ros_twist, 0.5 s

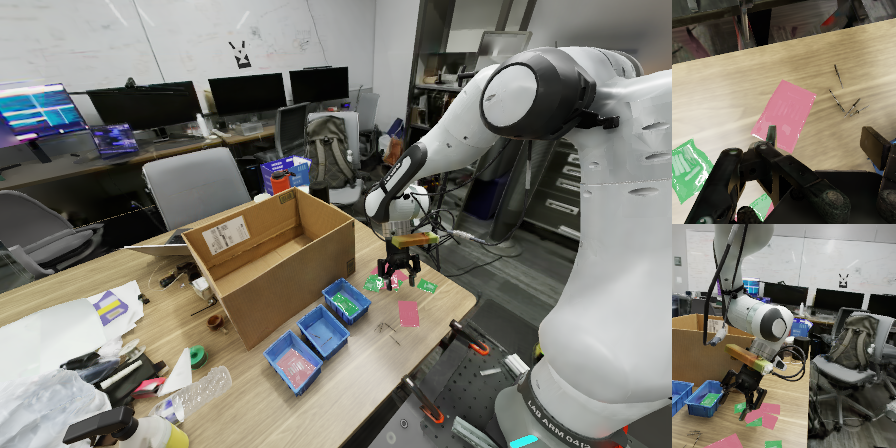R 400 -65 92, -48 32 -82, 35 92 16, 75. Camera 99 395 738, 65 -47 -59, -62 -79 -5

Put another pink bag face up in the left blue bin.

twist: {linear: {x: -0.038, y: -0.048, z: -0.101}, angular: {x: 0.04, y: 0.55, z: -0.47}}
gripper: {position: 0.076}
